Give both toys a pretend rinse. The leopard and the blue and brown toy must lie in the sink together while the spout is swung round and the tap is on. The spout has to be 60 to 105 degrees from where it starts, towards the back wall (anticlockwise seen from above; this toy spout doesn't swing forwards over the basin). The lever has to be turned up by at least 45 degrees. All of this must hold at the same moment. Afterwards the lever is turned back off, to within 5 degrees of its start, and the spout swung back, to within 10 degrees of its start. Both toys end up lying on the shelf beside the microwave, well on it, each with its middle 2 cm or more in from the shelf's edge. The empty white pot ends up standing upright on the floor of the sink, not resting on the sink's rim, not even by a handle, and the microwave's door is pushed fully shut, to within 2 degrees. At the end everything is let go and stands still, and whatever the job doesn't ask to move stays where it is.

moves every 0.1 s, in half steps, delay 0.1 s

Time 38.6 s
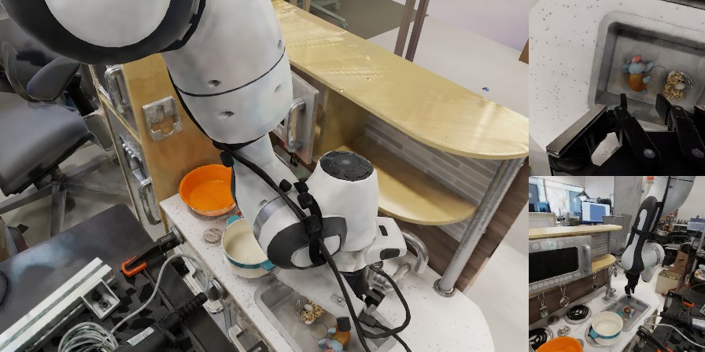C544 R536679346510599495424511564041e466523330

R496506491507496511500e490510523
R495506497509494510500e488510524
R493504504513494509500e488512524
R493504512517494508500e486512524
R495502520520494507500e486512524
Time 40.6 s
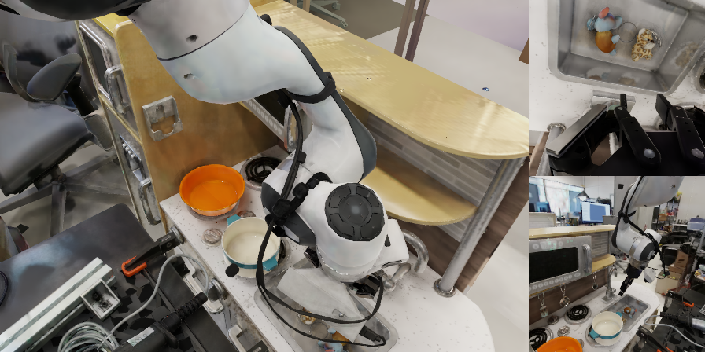C544 R535673361511593534419488557041e456525341

R507506502503496495500
R507506502
R505506503
R504506501
R502504501
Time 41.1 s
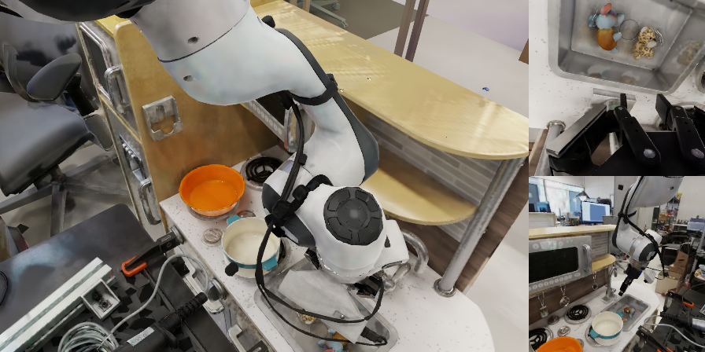C544 R536674361512593535418489556041e456526341

hold
hold
hold
hold
hold
R509490504510506491522
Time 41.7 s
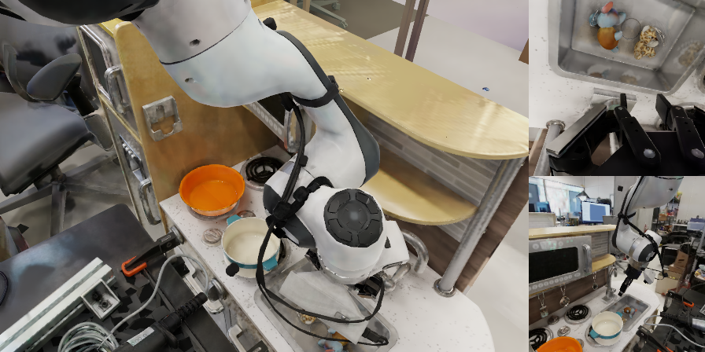C544 R536675361512593536417490555041e457526342

R519482509518510481522
R528476513524512473519
R530472513525514469509
R528470511527514468500
R526468514529514468500
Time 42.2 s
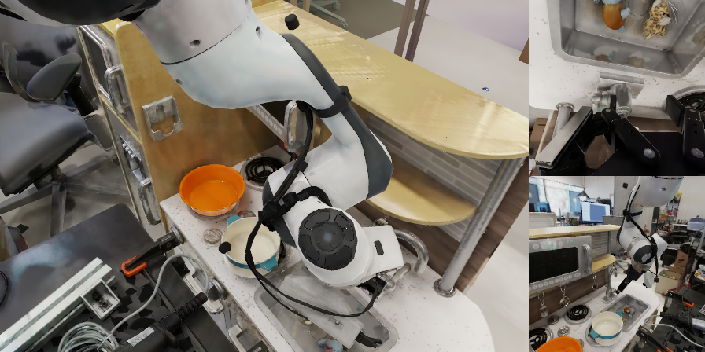C544 R542672365530583546421495561064e457526341

R525466510529514470500
R524464506529514468500
R527470509527514468500
R529478515527514468500
R526498520517508479500
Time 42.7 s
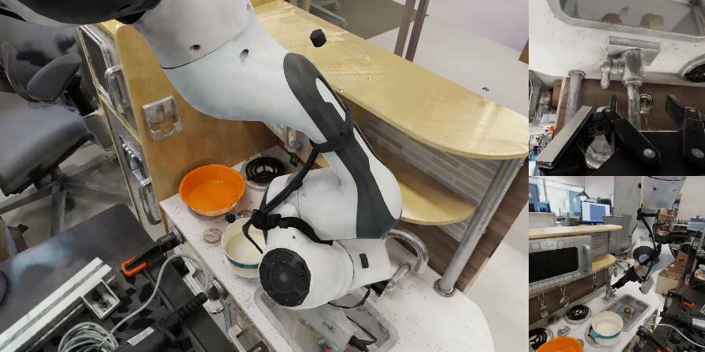C544 R550666369552564557427499568064e457527341

R520516520510504489500
R515528519e498540525
R516530521e496540526
R508526516
R504526515
